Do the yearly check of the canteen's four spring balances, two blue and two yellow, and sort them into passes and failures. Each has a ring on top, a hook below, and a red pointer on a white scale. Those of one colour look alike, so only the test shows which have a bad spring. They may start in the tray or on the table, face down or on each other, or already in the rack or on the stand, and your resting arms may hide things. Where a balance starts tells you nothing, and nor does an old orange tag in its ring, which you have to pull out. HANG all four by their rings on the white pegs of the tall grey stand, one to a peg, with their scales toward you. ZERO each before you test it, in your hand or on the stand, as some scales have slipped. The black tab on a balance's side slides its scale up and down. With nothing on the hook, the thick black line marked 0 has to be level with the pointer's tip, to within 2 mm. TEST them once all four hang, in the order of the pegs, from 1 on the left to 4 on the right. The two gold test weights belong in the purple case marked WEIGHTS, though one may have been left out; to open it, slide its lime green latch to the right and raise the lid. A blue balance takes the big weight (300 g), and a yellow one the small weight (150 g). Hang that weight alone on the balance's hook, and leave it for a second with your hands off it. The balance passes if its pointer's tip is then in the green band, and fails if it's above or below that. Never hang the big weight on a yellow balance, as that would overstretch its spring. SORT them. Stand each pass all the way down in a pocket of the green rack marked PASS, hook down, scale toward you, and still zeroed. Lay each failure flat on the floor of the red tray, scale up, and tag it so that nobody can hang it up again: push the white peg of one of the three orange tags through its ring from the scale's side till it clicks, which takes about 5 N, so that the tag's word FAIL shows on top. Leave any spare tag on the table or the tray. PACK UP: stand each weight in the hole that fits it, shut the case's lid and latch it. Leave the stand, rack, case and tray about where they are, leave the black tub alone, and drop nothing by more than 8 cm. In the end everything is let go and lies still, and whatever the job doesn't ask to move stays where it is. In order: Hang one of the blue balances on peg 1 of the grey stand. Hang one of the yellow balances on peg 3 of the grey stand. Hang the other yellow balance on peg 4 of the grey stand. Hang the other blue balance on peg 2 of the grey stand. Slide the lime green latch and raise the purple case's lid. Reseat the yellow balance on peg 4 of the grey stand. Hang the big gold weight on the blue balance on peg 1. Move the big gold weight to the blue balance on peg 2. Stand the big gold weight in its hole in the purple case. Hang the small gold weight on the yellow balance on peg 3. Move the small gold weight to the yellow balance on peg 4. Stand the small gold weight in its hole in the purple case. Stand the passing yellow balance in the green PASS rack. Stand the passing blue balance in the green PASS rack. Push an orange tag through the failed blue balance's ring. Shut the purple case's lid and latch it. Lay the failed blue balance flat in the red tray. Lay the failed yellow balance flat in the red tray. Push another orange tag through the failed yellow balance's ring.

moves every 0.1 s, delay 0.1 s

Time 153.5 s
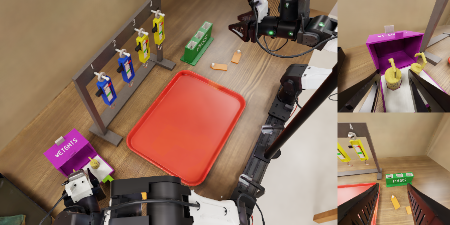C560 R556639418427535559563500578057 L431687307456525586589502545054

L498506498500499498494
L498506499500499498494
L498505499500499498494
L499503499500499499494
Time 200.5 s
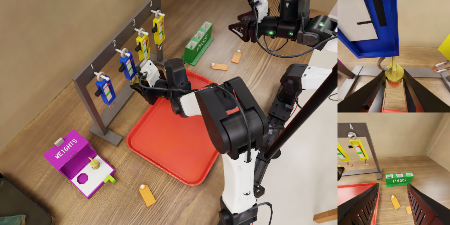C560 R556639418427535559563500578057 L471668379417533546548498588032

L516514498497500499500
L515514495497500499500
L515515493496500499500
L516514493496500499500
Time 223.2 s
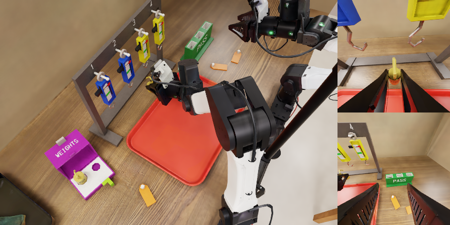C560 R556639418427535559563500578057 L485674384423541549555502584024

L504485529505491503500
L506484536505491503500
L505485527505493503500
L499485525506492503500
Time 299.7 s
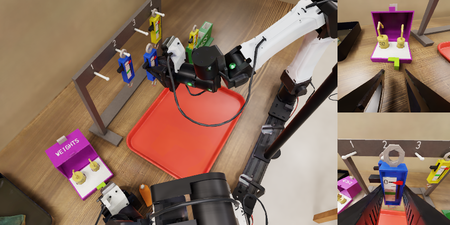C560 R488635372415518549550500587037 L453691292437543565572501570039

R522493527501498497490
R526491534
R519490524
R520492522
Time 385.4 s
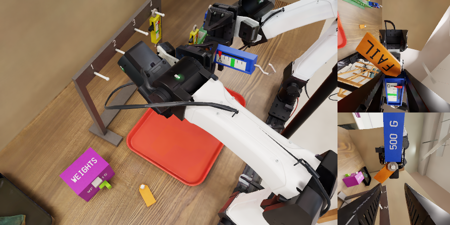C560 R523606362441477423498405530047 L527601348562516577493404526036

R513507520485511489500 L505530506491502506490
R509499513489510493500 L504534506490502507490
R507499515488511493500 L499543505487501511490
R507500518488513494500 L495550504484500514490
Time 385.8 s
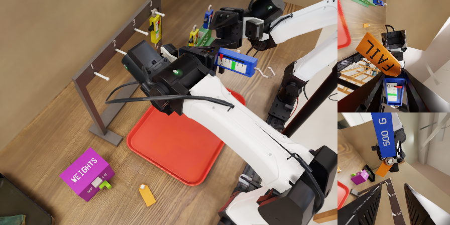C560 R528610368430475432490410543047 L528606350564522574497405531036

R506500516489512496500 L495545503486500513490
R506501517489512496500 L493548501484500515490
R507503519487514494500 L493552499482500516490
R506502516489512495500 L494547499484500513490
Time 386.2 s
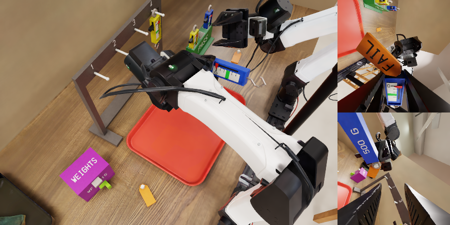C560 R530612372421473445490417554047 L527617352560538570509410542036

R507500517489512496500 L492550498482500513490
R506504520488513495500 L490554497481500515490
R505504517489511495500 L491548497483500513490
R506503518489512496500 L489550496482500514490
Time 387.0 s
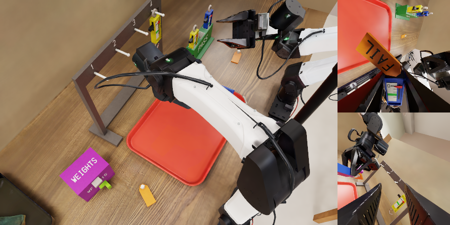C560 R535616383407475475497435576047 L522641354547570553532430564036

R506506518490511496500 L488546493483499513490
R506506519489512496500 L487549492481499513490
R506509521487513495500 L485551492480498515490
R506508518489511496500 L488545491482498513490
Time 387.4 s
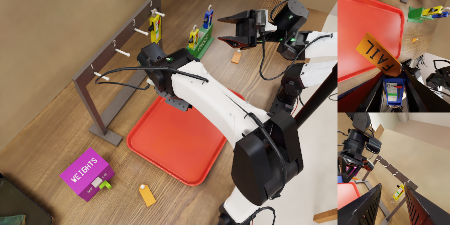C560 R536619387403478488502443582047 L519651355539581545540442570036

R507507520489512496500 L487548489480498514490
R508509522487513495500 L484549490480497516490
R506506518490511496500 L487543490482497514490
R507506518490512496500 L487546487480497514490
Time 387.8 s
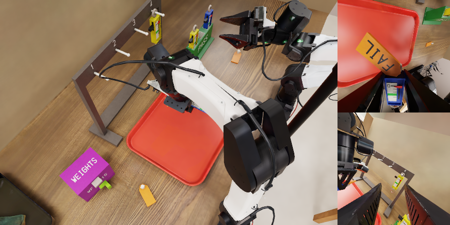C560 R539623393401484503510454588047 L517662356528590533547457577036

R509508519488513495500 L485548487479498516490
R508502516491511498500 L486543487482498514490
R509498517491512499500 L485545486481498515490
R511502519489513497500 L484546486480498516490
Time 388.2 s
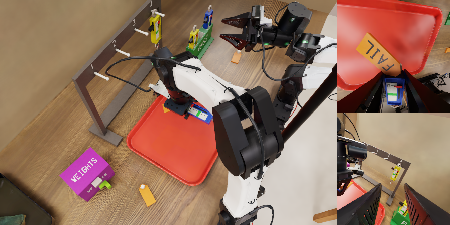C560 R541628399402493518519466592047 L514674356517597519552475582036

R510498516491511498500 L486541486482499515490
R511493518491512499500 L486539485484498514490
R513492519490514498500 L485536486486498514490
R516492521488516497500 L489540484487498511490
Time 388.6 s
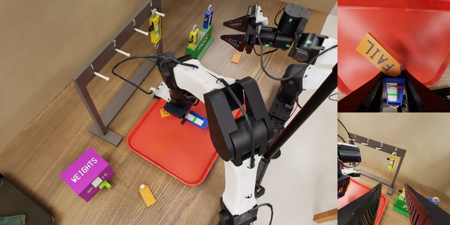C560 R544635403404505529527475593047 L512684356508599509554488583036

R517490523488518498500 L492542482489498508490
R517490523488519498500 L494535482491498506490
R518491523488519498500 L495528483492499505490
R518492523487519498500 L495520484493499505490
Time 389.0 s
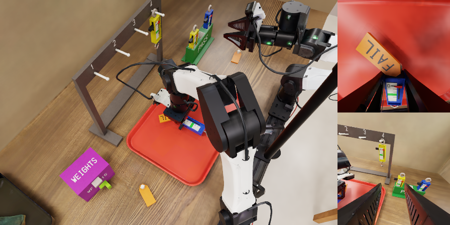C560 R549639410413520544542487590047 L511694356504600505554494584036

R517494523487519497500 L496514484493499505490
R513494520489516498500 L496510484493499505490
R510492517491514499500 L496510485493499505490
R491485508497507504509 L496509485493499504490
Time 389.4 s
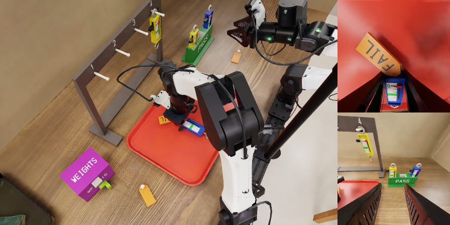C560 R554643416424535556558496581047 L510696356504600504554494584036

R473480501502501508509 L496509485494499504490
R476481498503499507500 L497508487495499504490
R475486496503499505500 L497505491496499503490
R469483494504498507500 L497502497
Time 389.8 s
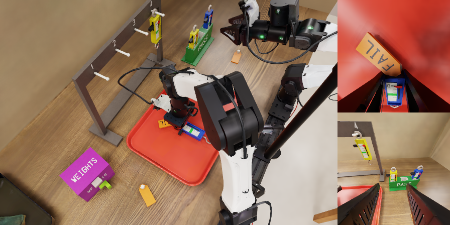C560 R547640417424530558561499580055 L510698353501600499554500584036

R461484492505497508500 L499501499
R473490495503498505500
R473491494503499504500 L500500500500500500518
R467487491504498506500 L500500500500500499518
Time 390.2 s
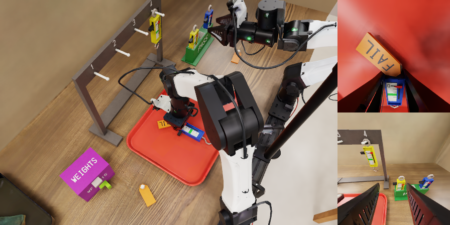C560 R537639415421524556558500581055 L509698352499600499554501584039

R460486489505497507500 L500500500500500499512
R471488493504498505500
R470483493504498506500 L499486503502500500500
R464477491506497508500 L498473506503500501500
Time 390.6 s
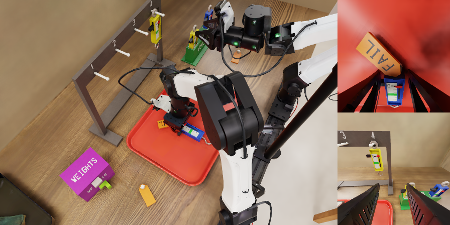C560 R526640413419519555556499583055 L509698352499600499554501584053

R456478487506496509500 L495459511506500502500
R468483490505497506500 L493459517509500503500
R468484491506497505500 L489459508509502504500
R462480491507497507500 L486463494507504503500
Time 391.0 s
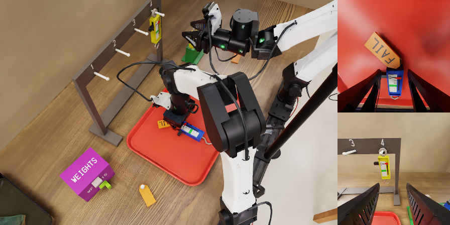C560 R514638410416510554554501584055 L509692352499600499554501584053

R455480489508496507500 L485464485505507502500
R465485496507497504500 L480472474504509502500
R475485503505498503500 L481483465502511501500
R481483508504498503500 L482490460501513501500
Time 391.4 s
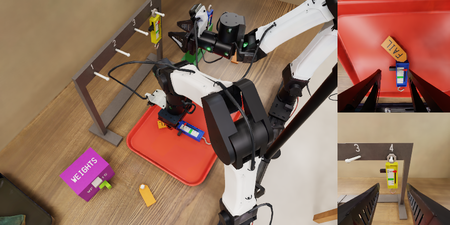C560 R504637409415505552552500585055 L505686347499600501557500582053

R484482505504497503500 L487491471501511501500
R489484503504497502500 L487490471502512501500
R491485499504496502500 L486490468502513501500
R491485498504496502500 L482491462502513501500
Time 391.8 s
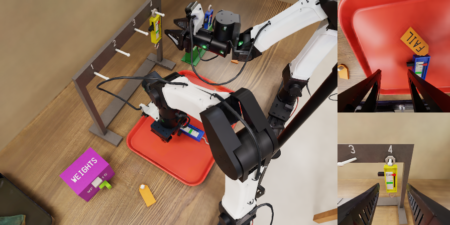C560 R502636411416504553553500585055 L500686333500600498564502577053

R492485498503497502500 L486491474502512501500
R492485498503497503500 L487491474502513501500
R494488498503497502500 L487492469502513501500
R496495499 L484492461502513501500
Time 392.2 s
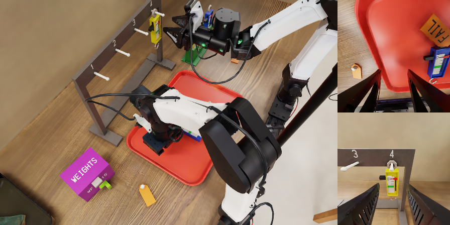C560 R500633411414501552552499586055 L495686323502600497571501571053

R498498499 L488491473503512502500
L488491473503513502500
L486491469502514502500
L483491462502514502500
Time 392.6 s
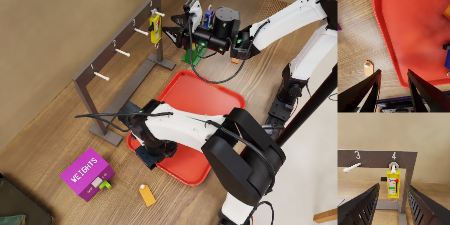C560 R500633411414501550550498586055 L491685313502600497576501565053

L488492474502512502500
L490493476502512502500
L491494477502512502500
L489493475503511502500
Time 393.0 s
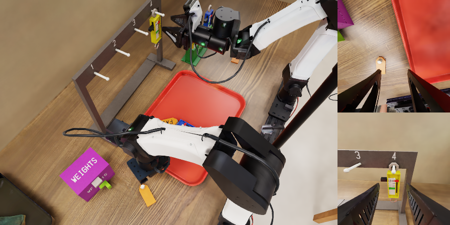C560 R500633411414501550550498586055 L487685304502600497581500559053

L490493479503510503500
L492493484503509503500
L494493490503507503500
L494496494502506503500
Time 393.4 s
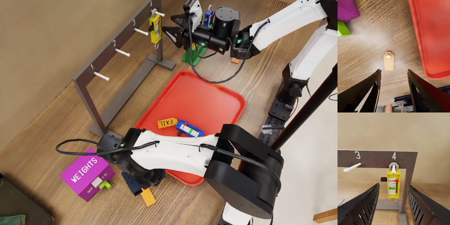C560 R500633411414501550550498586055 L484685297503600497585499553053

L494498496502504503500
L495501496502503503500
L496503495502502502500
L497504495
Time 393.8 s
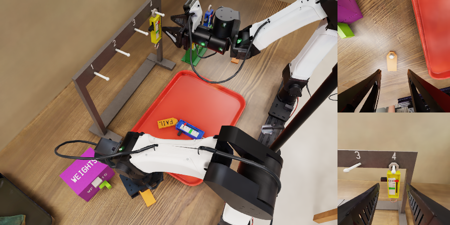C560 R500633411414501550550498586055 L482686296501600498586500551053

L497505495
L498504496
L499502497
hold
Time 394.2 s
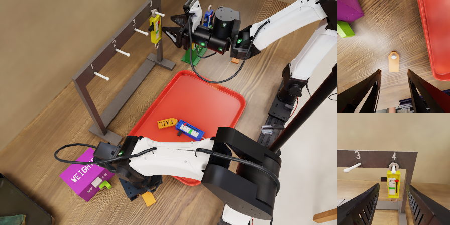C560 R500633411414501550550498586055 L482687294501600498586501550053

hold
hold
R491498505 L499510499502501500500
R482497510 L500521500503500500500
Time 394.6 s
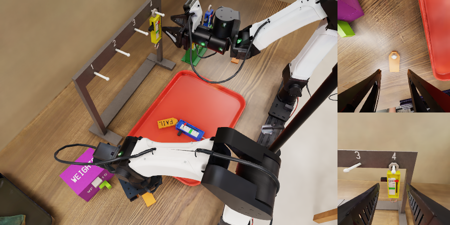C560 R499632411414500550550498586055 L481688294500600498587501550053

R476499513 L502527500
R475503512 L504527500502500498500
R480505508 L503521501
R484506506 L504516502
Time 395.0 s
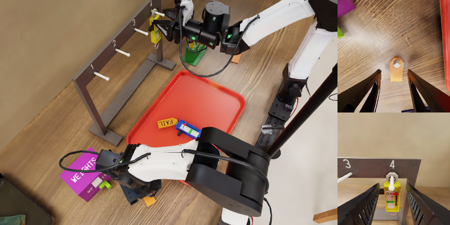C560 R491630416414498552552499586055 L481697293499600498586502550053

R491507502 L503509502
R495508500 L502504501
R497508499 L502503501
R498508499 L502502501
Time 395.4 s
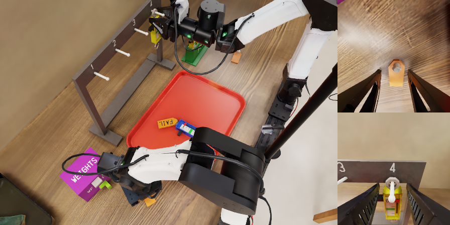C560 R490629417414498551551499586055 L481699293499600499587501550053

R498508499 L502502501
R498508499 L502502501
R498507499 L502502501
R499504499 L502502501
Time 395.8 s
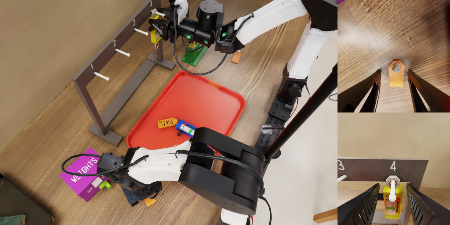C560 R489631417414500551551498586055 L481699293500600500587501550053

R500502500499500500470 L502502501
R500500500500500501470 L502502501
R500500500500500500486 L502502501
R500501499500500500490 L502502501
